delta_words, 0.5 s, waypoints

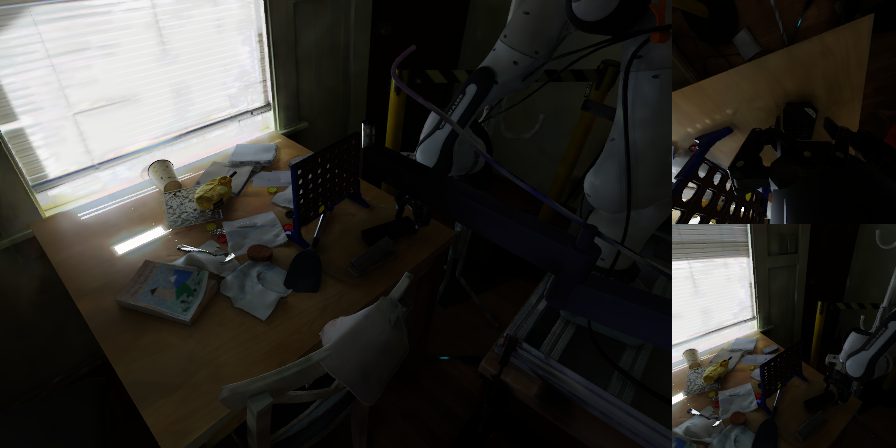R 208 759 922, -20 97 -10, 42 0 -91, 78. Camera 784, 0 63 77, 100 -1 0

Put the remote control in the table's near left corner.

R left 10 down 6 away 1 tipleft 1 close 56
